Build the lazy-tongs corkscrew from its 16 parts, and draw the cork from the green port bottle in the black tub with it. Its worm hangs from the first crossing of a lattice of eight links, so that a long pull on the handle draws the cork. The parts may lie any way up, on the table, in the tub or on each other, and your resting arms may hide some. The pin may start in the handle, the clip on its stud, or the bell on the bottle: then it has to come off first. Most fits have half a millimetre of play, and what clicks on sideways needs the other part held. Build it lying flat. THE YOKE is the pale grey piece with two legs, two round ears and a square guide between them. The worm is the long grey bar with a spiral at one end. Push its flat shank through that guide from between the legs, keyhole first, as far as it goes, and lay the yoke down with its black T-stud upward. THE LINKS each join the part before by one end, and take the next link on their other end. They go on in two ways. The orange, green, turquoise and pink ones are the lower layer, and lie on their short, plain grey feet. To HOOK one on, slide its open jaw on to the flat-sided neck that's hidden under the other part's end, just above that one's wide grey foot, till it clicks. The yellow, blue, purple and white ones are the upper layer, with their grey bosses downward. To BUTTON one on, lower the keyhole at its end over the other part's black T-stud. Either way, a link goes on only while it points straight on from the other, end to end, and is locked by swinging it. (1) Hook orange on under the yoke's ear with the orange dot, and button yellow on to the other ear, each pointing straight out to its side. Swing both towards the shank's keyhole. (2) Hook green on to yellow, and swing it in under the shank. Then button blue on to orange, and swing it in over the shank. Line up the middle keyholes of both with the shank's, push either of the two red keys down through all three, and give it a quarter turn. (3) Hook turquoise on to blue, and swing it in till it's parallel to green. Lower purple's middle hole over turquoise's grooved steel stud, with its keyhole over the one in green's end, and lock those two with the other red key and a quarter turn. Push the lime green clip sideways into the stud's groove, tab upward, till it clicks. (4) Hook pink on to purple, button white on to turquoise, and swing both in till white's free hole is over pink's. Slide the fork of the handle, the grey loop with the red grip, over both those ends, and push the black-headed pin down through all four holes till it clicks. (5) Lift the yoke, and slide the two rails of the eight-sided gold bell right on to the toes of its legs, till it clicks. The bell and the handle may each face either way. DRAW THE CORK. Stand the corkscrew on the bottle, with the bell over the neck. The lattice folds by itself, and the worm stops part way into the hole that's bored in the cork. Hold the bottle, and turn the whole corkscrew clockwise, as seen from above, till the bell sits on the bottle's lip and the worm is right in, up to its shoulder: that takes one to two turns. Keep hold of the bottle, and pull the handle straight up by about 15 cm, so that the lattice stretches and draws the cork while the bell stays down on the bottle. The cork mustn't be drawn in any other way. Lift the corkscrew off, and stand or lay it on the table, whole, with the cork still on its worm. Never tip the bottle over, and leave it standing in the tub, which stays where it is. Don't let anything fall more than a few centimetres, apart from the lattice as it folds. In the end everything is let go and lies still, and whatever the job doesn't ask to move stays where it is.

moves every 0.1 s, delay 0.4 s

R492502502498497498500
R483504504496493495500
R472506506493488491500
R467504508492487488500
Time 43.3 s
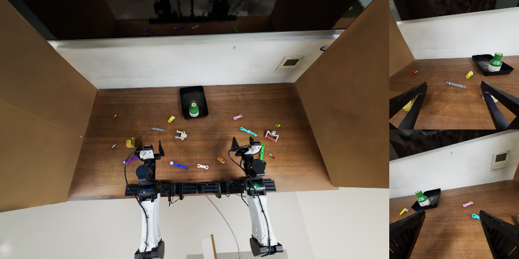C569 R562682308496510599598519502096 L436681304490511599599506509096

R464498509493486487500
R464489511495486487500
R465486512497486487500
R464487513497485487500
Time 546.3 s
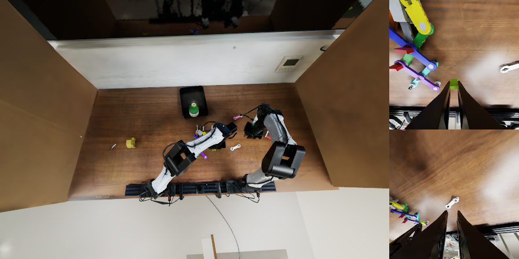C569 R574704317484598490585509448017 L526712303497600496600503502014

R460502515493520510500 L461498508506499497490
R467501512494517509500 L471499505505500498490
R465501513494518510500 L483502500504501499490
R461501516493520510500 L495505498505501498490
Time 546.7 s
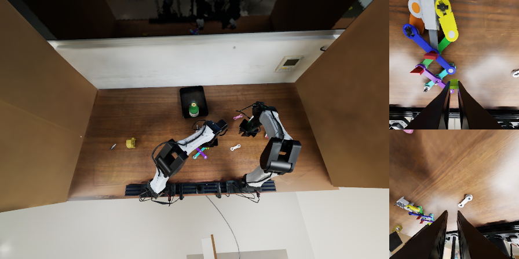C569 R567705321476596489575511435017 L515712306498600496600502504014

R454501519492522512506 L497500499505501498490
R452501520491523512506 L497493501505500499490
R452501520491524513500 L498488503505499498490
R452501520491525513500 L499487504505499498490
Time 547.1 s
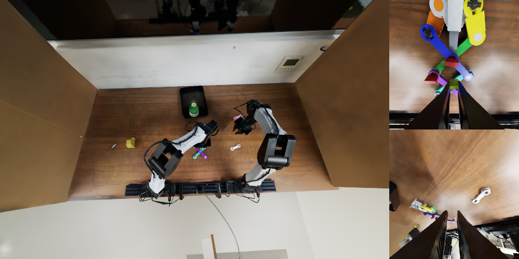C569 R558705325467593487562512423017 L507718306499600497600501504014

R452500519490525513500 L499487504505499498490
R452499518489525513500 L499486504505499498490
R452499518488525514500 L499488504504499499490
R454500516488524513500 L499492503503500499490
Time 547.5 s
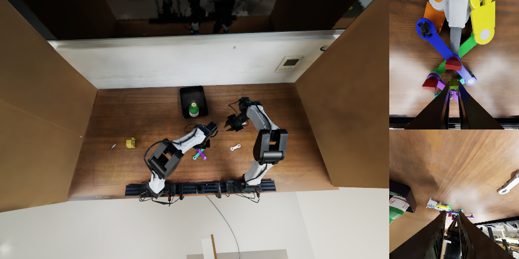C569 R545706331455589489544511411022 L506720305499600497600501504014

R466499510489518510500 L499497502
R470503506490514509500
R473507506492512508500
R474509504493510507500
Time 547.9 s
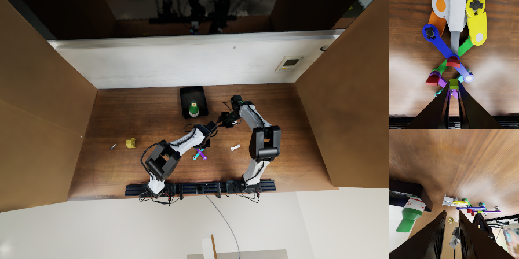C569 R532707339444583496521510403022 L506717306501600500600499504014

R476511499492508506500
R483510495493506504500
R487513491493504503500
R489515489494502502500
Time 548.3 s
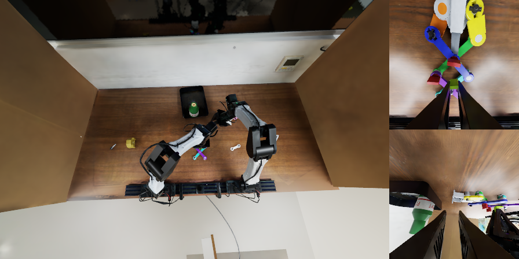C569 R524708344438579501506506400022 L506717306501600501600499504014

R490518488494500502500
R490519488494500502500
R490519488494500502500
R490518488495500502500
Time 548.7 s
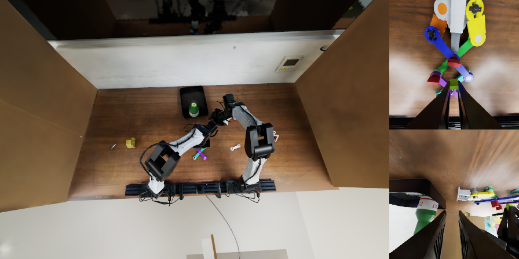C569 R520709346436577504500505400022 L506717306501600501600499504014

R490515488495499502500
R492513487495499501500
R493511487495499501500
R494509488496499501500
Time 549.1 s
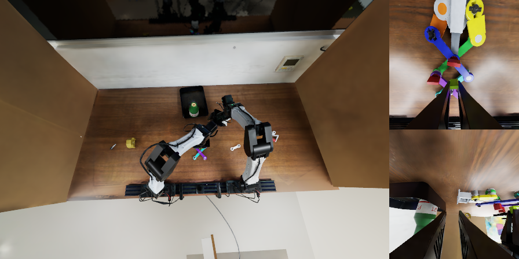C569 R519711346436576504499504400022 L506717306501600501600499504014

R494509488496499501500
R494509488496499501500
R495507491497500501500
R497504495
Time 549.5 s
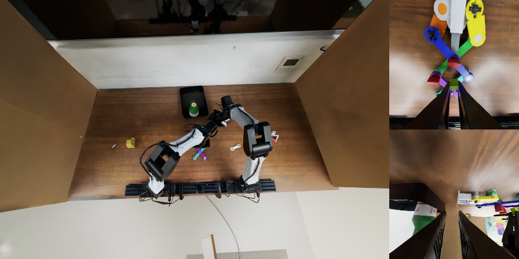C569 R519713346436576503499503400022 L506717306501600501600499504014

R499502497
hold
hold
hold
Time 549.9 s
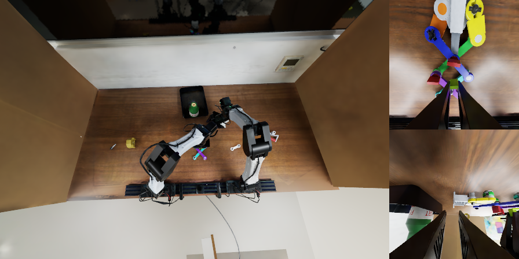C569 R517715344435576501500501400022 L506717306501600501600499504014

hold
R498501500500501500500 L500501498500501500490
R497503501 L499502497500503500490
R497504500500503500500 L498503497501505500490
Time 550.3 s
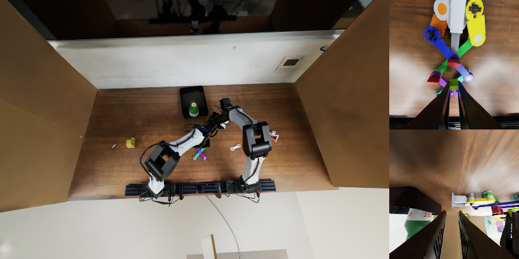C569 R517715343435576500499500400022 L506717306501600501600499504014

R497506500499504500500 L499502497501506500490
R497506499498503500500 L499502496501507500490
R497505500 L499502496501507500490
R497506501 L499501497501505500490
R497508500 L500500498500503500490
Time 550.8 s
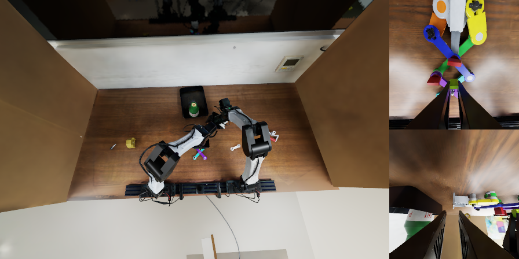C569 R516716343434575502498501400022 L505717305502600502600498502014

R497508499
R497507499
R498507499
R499507500
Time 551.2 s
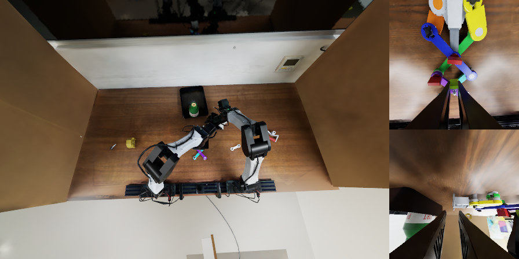C569 R514717344434575503496501400022 L505718305502600502600498496014

R500506500
R501505500
R501504500
R501503500
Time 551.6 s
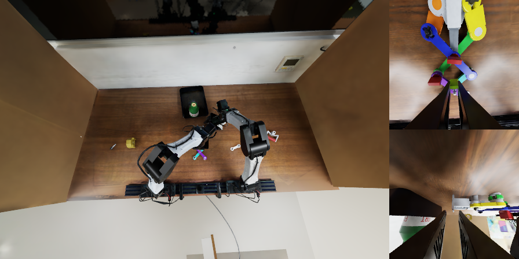C569 R513719343434575503496500400022 L505718305502600502600498495014

R501503500
R501503500
R501503500
R501502501
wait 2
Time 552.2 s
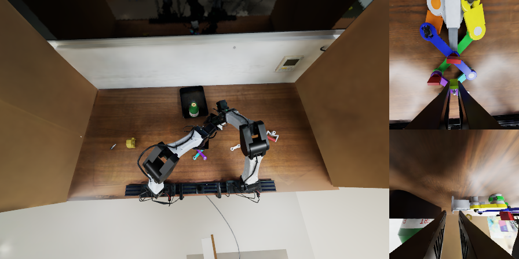C569 R513719343434575502496499400022 L505718304502600502600498495014

hold
hold
hold
hold
hold
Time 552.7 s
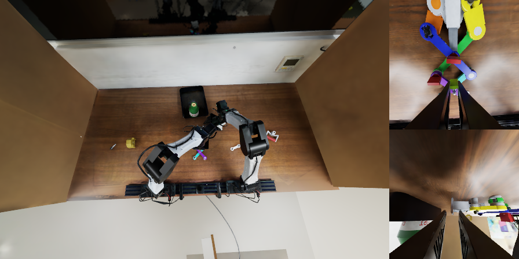C569 R513720343434575502496499400022 L505718304502600502600498495013

hold
hold
R499500501
R499501501
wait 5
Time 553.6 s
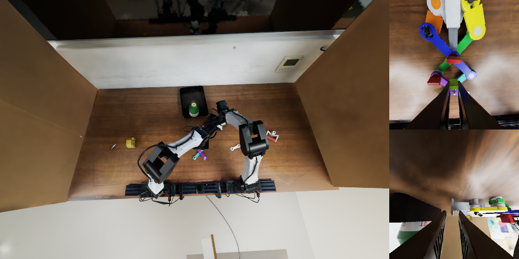C569 R513720343435576502496499400022 L505718304502600502600498495013

R499500501501501500478
R499500501501500500478
R500500498500500500495
R501500498
R501500498
R501500498
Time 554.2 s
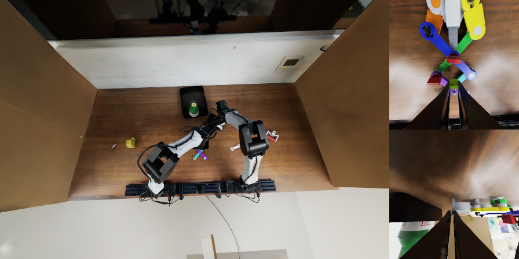C569 R513720344434575503496500400005 L505718304502600502600498495013

R501500498
R501500498
R501501498
R501500498
R501500498
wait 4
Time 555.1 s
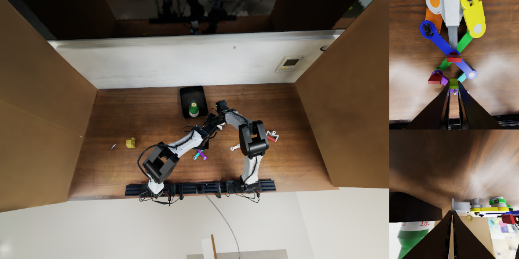C569 R512720344434575503496500400004 L505718304502600502600498495013

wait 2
L501502499
L501502498
L501503496
L500503496
L499503495
L498503495
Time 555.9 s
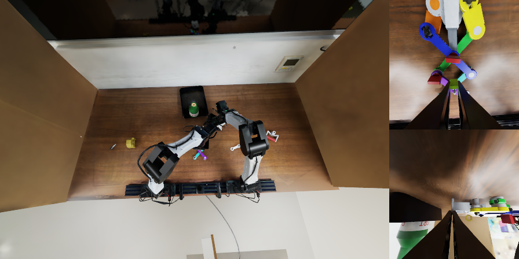C569 R512720343434575503496500400004 L505718304502600502600498495013

L497503494
L496503493
L496503492
L495503491
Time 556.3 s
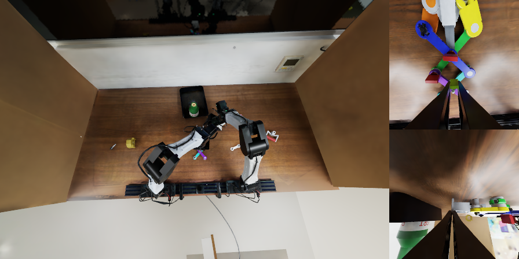C569 R512720343434575503496500400004 L506718304503600502600498494013

L495503490
L494502490
L494502490
L494502490
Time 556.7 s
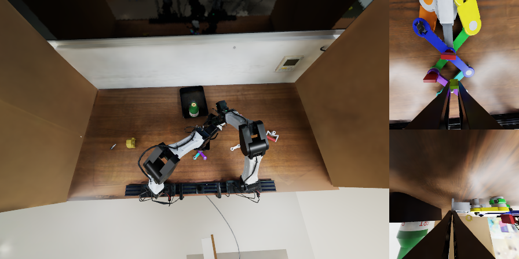C569 R512720343434575503496500400004 L506718303503600502600498494013

L494502490
L494503489
L494503489
L494503490
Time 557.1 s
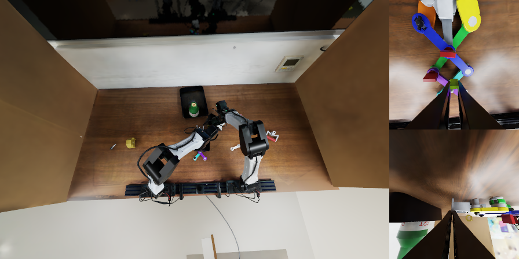C569 R512720343434575503496500400004 L506718302503600503600497494013

L493503490
L493503490
L493503490
L493503490
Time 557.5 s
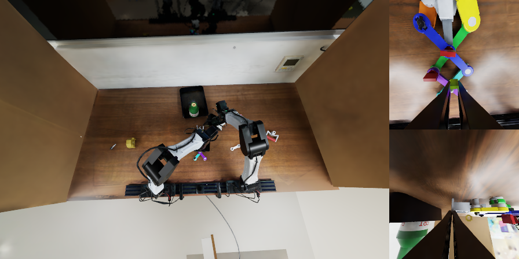C569 R512720343434575503496500400004 L506718302503600504600497494013

L495503491
L497503493
L498502496
L499502497
L499502498
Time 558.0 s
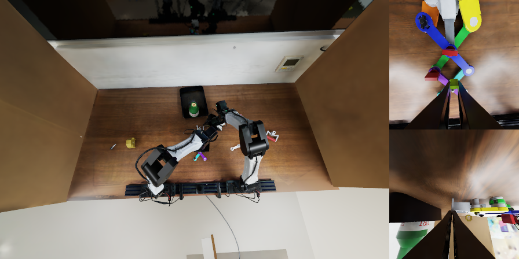C569 R512720343434575503496500400004 L506718301503600505600497495013

L499502498
L499502498
L500502499
L500502499
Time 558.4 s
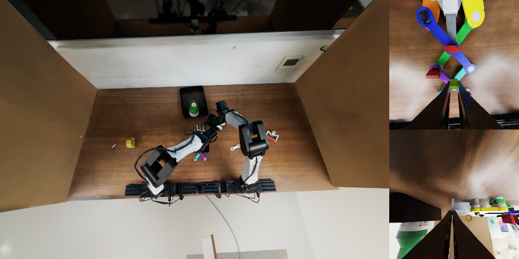C569 R512720343434575503496500400004 L505718300503600504600498495013

L500502499
L500502499
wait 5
L500502498
L500501497
L500501496
L500501495501500500490
L500501493
L499501492
L500501492
L500501493
L500501493
L500501493
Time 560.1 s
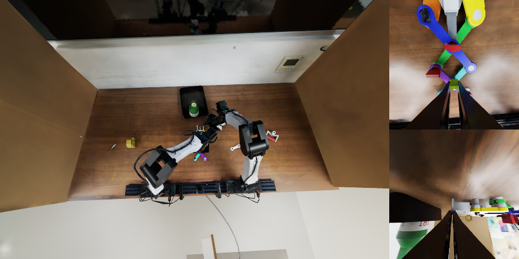C569 R512720343434575503496500400004 L505718300503600505600497495013

L500501493
L500501493
L500501494
L500501495
L500501495
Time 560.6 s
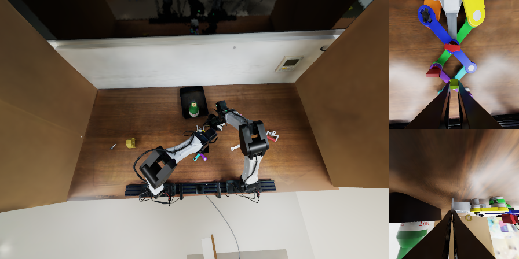C569 R512720343434575503496500400004 L505718299503600506600498496013

L500501495
L500501496
L500501497
L500501497
L500501497
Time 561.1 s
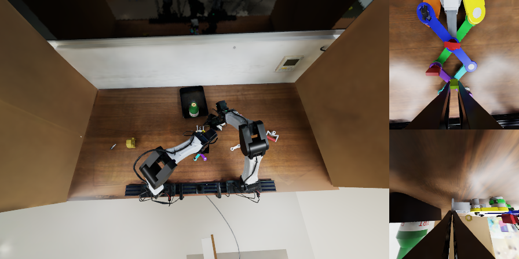C569 R512720343434575503496500400004 L505718299503600506600498495013

L500501497
L500501497
L500501497
L500501497
L500501498
L500501498
L500501498
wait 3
L500501498
hold
R500500501500500500514 L500501499499500500530
R500500501500500500514 L500501498499500500530
R499500500500500500511 L501500501500500500522
R497498500 L501497509503499500500
R497498499 L500497511504498501500
R497498500 L500497511504498501500
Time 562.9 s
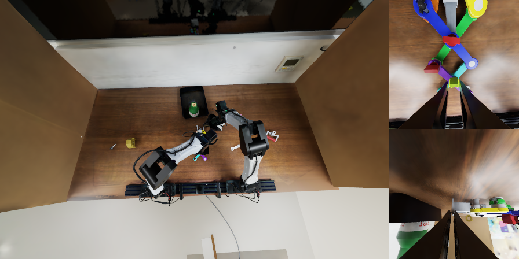C569 R513721343435576503495500400011 L505718296503600503600497495031

R497498499 L500496510504499501500
R497498499 L501496509504499500500
R497498499 L503495508503500500500
R498498500 L503496505
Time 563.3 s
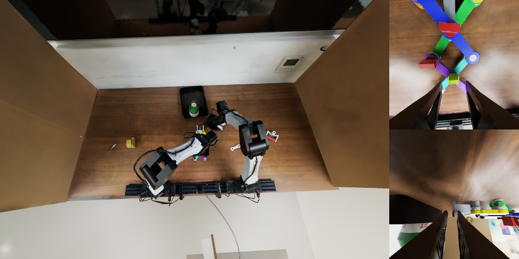C569 R513721343436577503495500400017 L505719295503600500600497494042

R498499500 L502497504
L500500500
hold
hold
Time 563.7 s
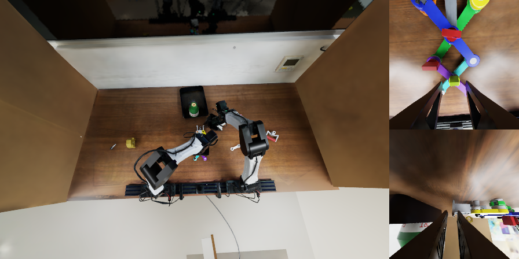C569 R513721343435576503495500400017 L505718296502600503600498495042

R503499500 L500498500
R506497501 L500495500
R508493500 L500491500
R509490500 L501487500
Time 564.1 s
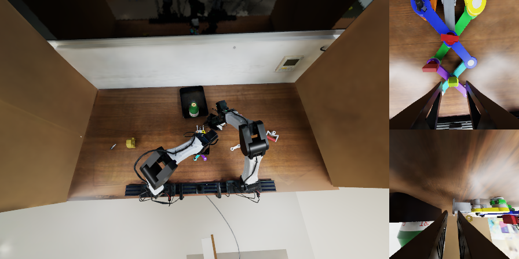C569 R513720343435576503495500400017 L506718297502600504600498495042

R512487501 L501483501
R513483502 L502480502502500497500
R513476503503500501500 L503478502502500497500
R512471503504500501500 L503474502503500497500
R509466505505500501500 L501476507500496495500
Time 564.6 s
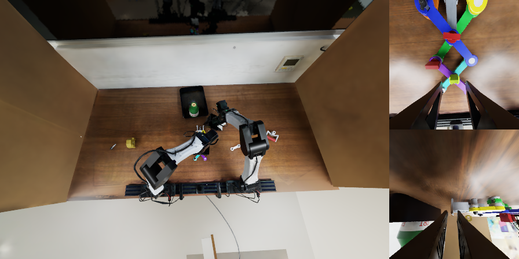C569 R514720343435576501496498400017 L505716296500600502600500495042

R505464504505500501500 L497481510497491494500
R514472507505497496500 L493486513492485492500
R525482510505495492500 L492489513489482491500
R538490515507492487500 L494491511487482491500
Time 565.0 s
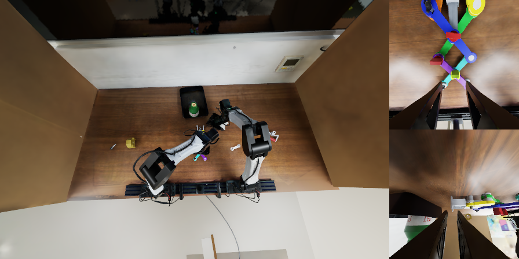C569 R517716342435576500495496400017 L505713296499600501600501495042

R546499518508490483500 L496495508485482492500
R540507515507491484500 L499498504487486493500
R542514512505490482500 L500498505488486493500
R545515510503489481500 L498497506487485492500
